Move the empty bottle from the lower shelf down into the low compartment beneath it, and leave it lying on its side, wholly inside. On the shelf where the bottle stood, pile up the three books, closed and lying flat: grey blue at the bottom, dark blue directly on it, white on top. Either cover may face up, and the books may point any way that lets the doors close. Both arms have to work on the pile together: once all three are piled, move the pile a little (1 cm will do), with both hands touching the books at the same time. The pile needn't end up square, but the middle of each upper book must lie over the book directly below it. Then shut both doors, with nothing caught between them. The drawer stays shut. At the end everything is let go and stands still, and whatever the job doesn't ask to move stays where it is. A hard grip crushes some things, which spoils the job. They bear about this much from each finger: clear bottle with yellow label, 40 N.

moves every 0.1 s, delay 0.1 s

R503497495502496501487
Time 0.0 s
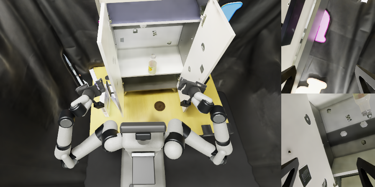C561 R561681368498539592405470511089e597724277 L433679365500537593407535486089e401724274

R505493490504492501487 L500497500
R506487484507488503493 L500498500
R506486481508485504500
R505485483510483504500e494520515 L501498500
R504486486511483504500e494520521 L500498500
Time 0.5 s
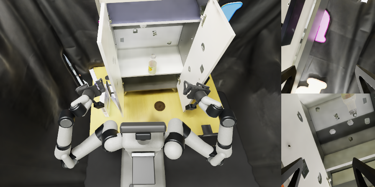C561 R563678362480532593406467491076e595728277 L433679365500537593407535486089e401724274

R497484492513483503500
R494483496513484503500
R487481506512483504500
R481476510513483504500
R469471518512484501500
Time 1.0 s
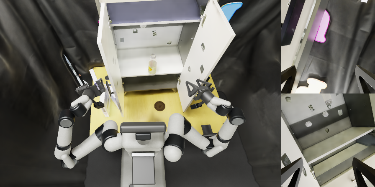C561 R561671362452512587416464459076e594734291 L433679365500537593407535486089e401724274

R461467523511485500500
R459461527510488500500e512475536
R462458527508491501500e514469528
R463460529505495501500
R461462529503497500500
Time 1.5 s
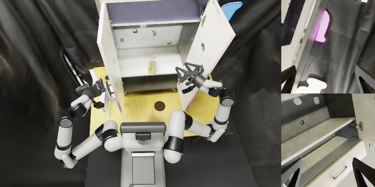C561 R544655376436498576428467439076e597726309 L433679365500537593407535486089e401724274

R461463527501499499500
R460464527500501499500
R465471524499503500500
R470478520498504500500e508443497
R474483519498504500500e505443492
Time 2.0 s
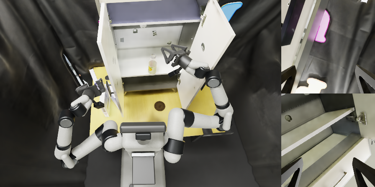C561 R526639391436497577429463440076e603701315 L433679365500537593407535486089e401724274

R473489521496505499500
R472492522495506500500
R480493511498504499500
R480495507498506498500
R475499514495508499500
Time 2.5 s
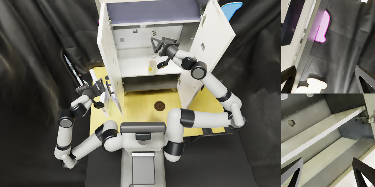C561 R515637402444504583425456451076e603674312 L433679365500537593407535486089e401724274

R469508515493511497500e484502540
R464500509497510497500e481510547
R473500505498507499500
R480512507497508497500
R484519511496512495500
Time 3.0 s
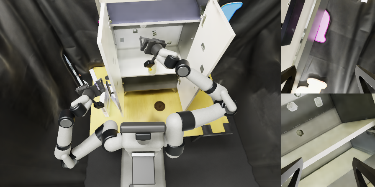C561 R504645409459516590416455470076e596674326 L433679365500537593407535486089e401724274

R481521508496510495500
R485521507498508495500
R490525509499509493500
R492528509498509493500
R496528508498508493500
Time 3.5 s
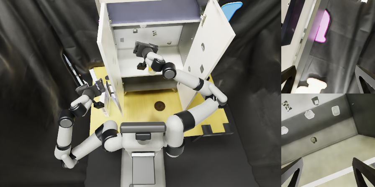C561 R498659414479526594408464489076e589677335 L433679365500537593407535486089e401724274

R502528509500508493500
R504527509500508493500
R505530506500507493500
R506532505501506492500e499503500
R505527504500504494500e500498497
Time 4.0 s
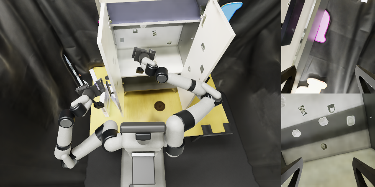C561 R499673418494528596403475501076e586680339 L433679365500537593407535486089e401724274

R510524502500504494500
R518519503503505493500
R519532501501505491500
R512524500500503494500
R513521498500503495500e504492490
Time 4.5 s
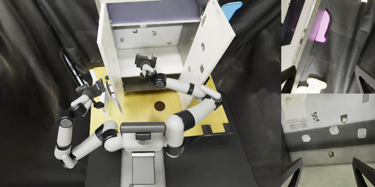C561 R504687419504527596401486508076e588682336 L433679365500537593407535486089e401724274

R515519496501503494500e505489488
R516520496501503493500
R513511499502502496500
R507510497501501497500
R507512497e501489492
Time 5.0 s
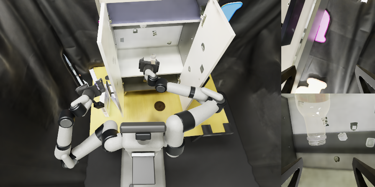C561 R511696418511526596401494513076e590681333 L433679365500537593407535486089e401724274

R506509497500500498500e500485492
R507502499502500497500
R506498501503501498500
R505503499
R505505498500500498500e498487494
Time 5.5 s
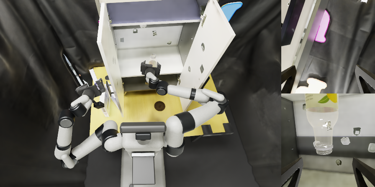C561 R513701417513526596401497514076e590678330 L433679365500537593407535486089e401724274

R506504498e497484493
R503498500501500498500
R501494502
R500498501
hold
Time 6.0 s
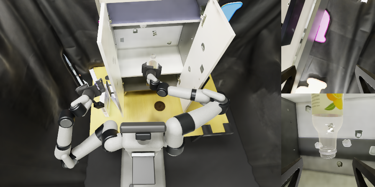C561 R515703416514526596401499514076e590675329 L433679365500537593407535486089e401724274

hold
R502502511
R504506521500499500500
R504507529500498500500
R501508529500496500500
R500506518
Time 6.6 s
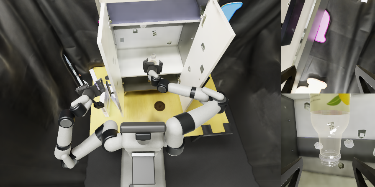C561 R517703425513524596401500514076e589676331 L433679365500537593407535486089e401724274

R499506515
R498506516
R500506516499498500500
R499506507499498500495
R497503501499498500495
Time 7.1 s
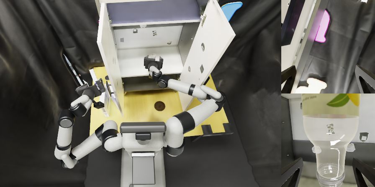C561 R518705433511524596401500512075e587678334 L433679365500537593407535486089e401724274

R497502499500499500492
R498502500500499500492
R498502500500499500492
R498502499499499500492
R498501500500499500492
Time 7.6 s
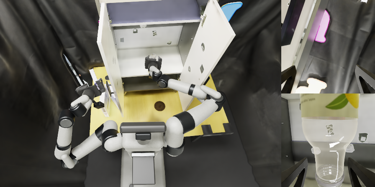C561 R518706433511525596401500511060e587678334 L433679365500537593407535486089e401724274

R499500500500500500492
R499501500500500500492
R500500500500500500492
R501500500500500500492
R501500500500500500492
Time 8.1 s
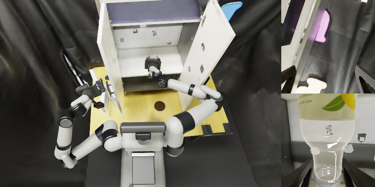C561 R517706433510525596401499510043e587679334 L433679365500537593407535486089e401724274

R501500500500500500492
R500500500500500500492
R500500500500500500495
R500500500500500500495
R500493500500500500506
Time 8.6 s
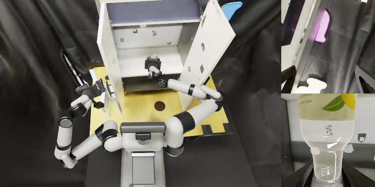C561 R517706433510525596401499510038e587678334 L433679365500537593407535486089e401724274

R500486500
R500481500
R500478500
R499484499
R499492499
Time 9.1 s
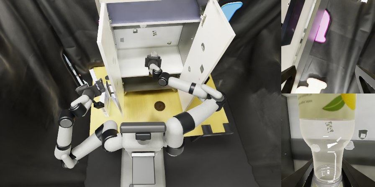C561 R518701433510525596401499511038e587676333 L433679365500537593407535486089e401724274

R499498499
hold
hold
hold
hold
hold
